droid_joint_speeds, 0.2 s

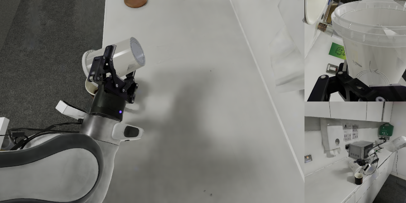R joints -15 33 22 -103 101 106 -75, 692 284 188, 26 96 13, -47 0 88, 81. Camera 745 -30 546, 3 45 -89, 100 -7 0

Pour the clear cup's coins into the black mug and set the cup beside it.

[0.01, 0.00, -0.01, 0.00, 0.00, 0.00, 0.01, 0.54]
